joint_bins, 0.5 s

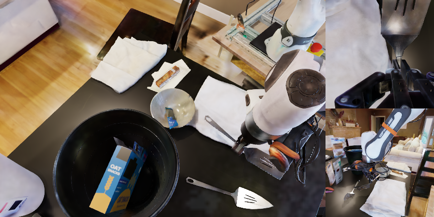R joints 28 15 -13 -132 3 145 99, 499 135 99, -3 -3 -100, 100 8 -3, 9. Camera 816 124 737, -30 -34 -89, -74 67 0

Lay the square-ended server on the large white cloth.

124 110 123 85 125 155 121 0
